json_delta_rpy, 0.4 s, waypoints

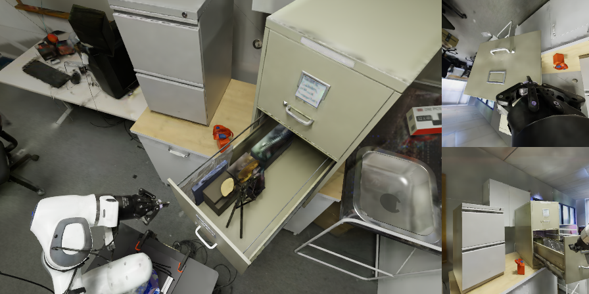R 266 -82 342, 58 -58 -57, 64 76 -11, 0. Camera 104 -367 1109, 49 25 -83, 43 -90 -1

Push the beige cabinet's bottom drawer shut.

{"arm": {"position": {"x": 20.0, "y": -24.1, "z": -5.8}, "rotation": {"roll": 1.1, "pitch": -0.1, "yaw": 0.5}}}
